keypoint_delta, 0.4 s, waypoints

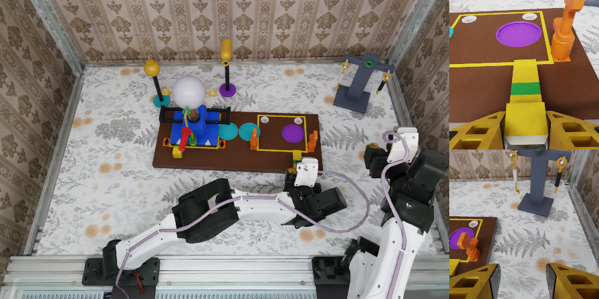R 367 743 425, 1 43 91, 100 1 -1, 35. L 194 919 446, 5 43 90, 100 1 -6, 26. Camera 959, -2 87 50, 100 3 0

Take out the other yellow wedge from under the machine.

R500499500497500501506500501 L499498498522499500479499502
